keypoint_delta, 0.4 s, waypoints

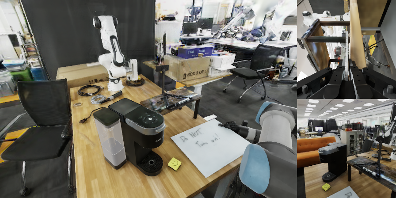R 486 674 783, -90 -4 43, -3 100 2, 5. Camera 682, -2 49 87, 100 3 0

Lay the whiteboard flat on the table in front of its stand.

R500501500500510503501500502
